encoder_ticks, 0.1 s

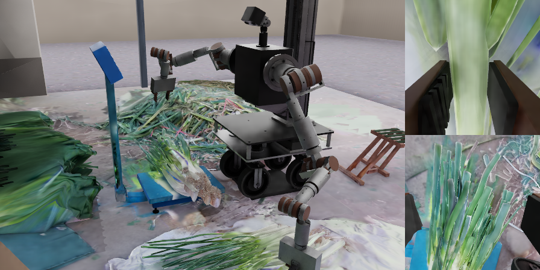R joints -30 46 50 -111 64 134 133, 411 -415 484, 8 -29 -95, -97 -25 0, 72. L joints -70 -67 53 -78 -32 77 2, 210 809 75, 0 0 -100, 45 -89 0, 24. Camera 891 1684 1024, -32 -88 -34, -94 34 0
1709,2569,2615,783,2778,3573,3562,72,1250,1282,2655,1162,1680,2924,2069,24

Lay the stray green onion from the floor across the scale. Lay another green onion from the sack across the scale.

1709,2569,2615,783,2778,3573,3562,72,1265,1292,2631,1091,1671,2991,2051,0
